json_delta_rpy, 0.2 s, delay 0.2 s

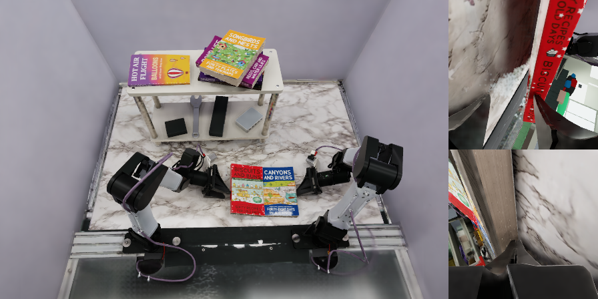R 174 -253 11, 4 85 -52, -2 -52 -86, 0. L 174 36 31, -6 -90 -43, 6 -43 90, 47. Camera -146 52 945, 49 -2 -87, -3 -100 0

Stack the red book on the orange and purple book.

{"left": {"position": {"x": -0.2, "y": -10.0, "z": 13.3}, "rotation": {"roll": -2.0, "pitch": -0.1, "yaw": 0.1}, "grip": 0.68}}
